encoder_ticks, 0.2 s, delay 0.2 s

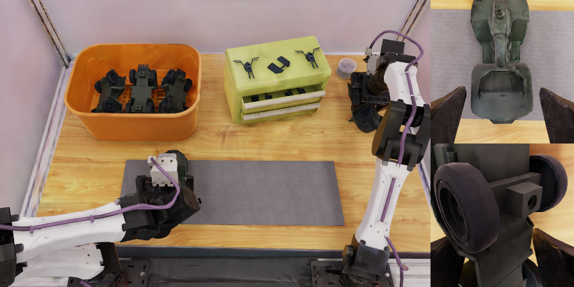R joints -15 141 125 -54 -4 -10, 509 -439 37, 34 -2 -94, -7 -100 0, 69. L joints -67 60 32 -33 -49 -53, 186 154 99, 82 1 -58, 1 -100 -1, 83. Camera -183 21 969, 51 2 -86, 1 -100 -1
1878,3648,3469,1435,1999,1938,69,1291,2728,2414,1678,1485,1446,83

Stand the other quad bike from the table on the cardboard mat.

1874,3561,3436,1382,1962,1941,29,1260,2585,2362,1784,1487,1695,85
